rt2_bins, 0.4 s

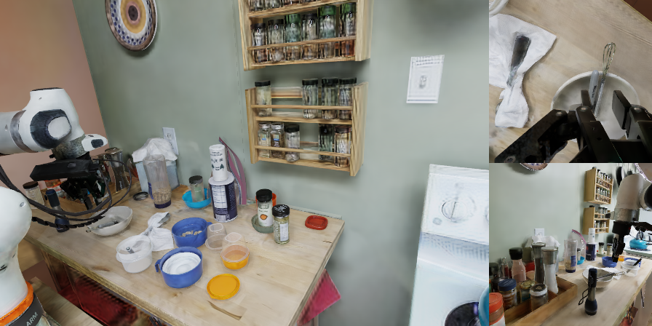R 314 211 135, 11 5 -99, -53 85 -2, 25. Camera -72 -607 516, 77 53 -35, 54 -84 -8

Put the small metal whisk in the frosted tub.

0 128 132 128 129 127 128 180
